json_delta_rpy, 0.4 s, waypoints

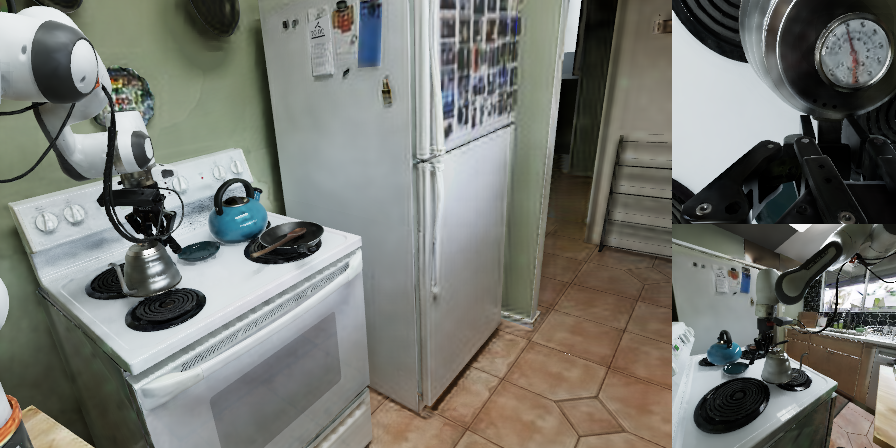R 550 374 127, 3 2 -100, -38 92 1, 28. Camera -78 -605 555, 78 51 -37, 52 -85 -8

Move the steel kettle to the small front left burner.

{"arm": {"position": {"x": -24.0, "y": -56.7, "z": 7.7}, "rotation": {"roll": 0.2, "pitch": -1.3, "yaw": 0.4}, "grip": 0.00}}
